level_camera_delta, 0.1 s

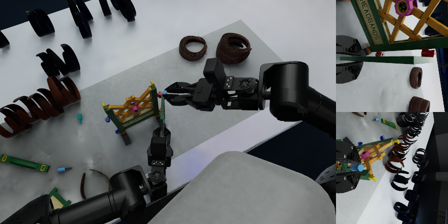R -5 582 303, -82 49 28, 32 0 95, 14. L -22 769 240, 4 51 86, 100 0 -5, 10. Camera 872, 0 93 38, 100 0 0

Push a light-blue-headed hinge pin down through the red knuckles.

R500504497499500500486 L500500500500500500490
